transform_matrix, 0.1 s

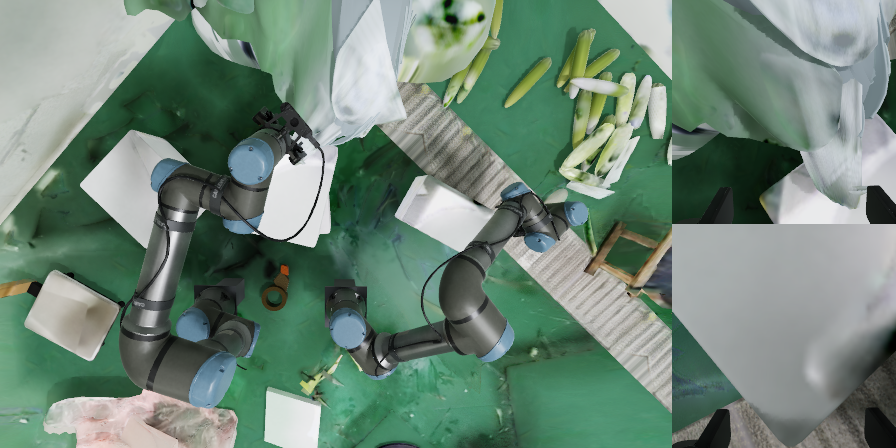R 345 -844 217, -12 32 -94, 93 36 0, 87. L 600 -85 646, 34 -11 -93, -74 -65 -19, 87. Camera 452 -213 1565, -10 0 -99, 1 -100 0
right matrix: -0.334 0.934 -0.125 0.345 0.877 0.356 0.323 -0.844 0.346 -0.002 -0.938 0.217; gripper: 0.087
left matrix: 0.587 -0.735 0.339 0.600 -0.751 -0.651 -0.111 -0.085 0.302 -0.190 -0.934 0.646; gripper: 0.087

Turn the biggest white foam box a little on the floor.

right gripper: 0.088
left matrix: 0.585 -0.741 0.329 0.606 -0.757 -0.645 -0.107 -0.075 0.291 -0.187 -0.938 0.640; gripper: 0.088
